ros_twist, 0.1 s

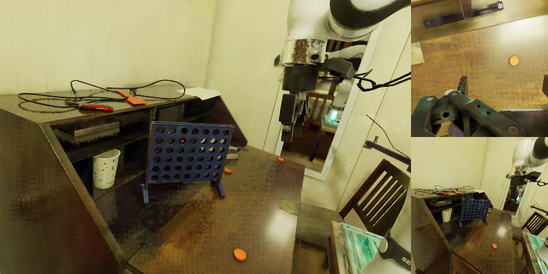R 327 27 287, -14 9 -99, 22 97 6, 88. Camera 332 594 439, 33 -89 -33, -91 -40 15

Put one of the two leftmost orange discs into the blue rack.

twist: {linear: {x: 0.034, y: 0.053, z: -0.067}, angular: {x: 0.03, y: 0.20, z: 0.15}}
gripper: {position: 0.081}
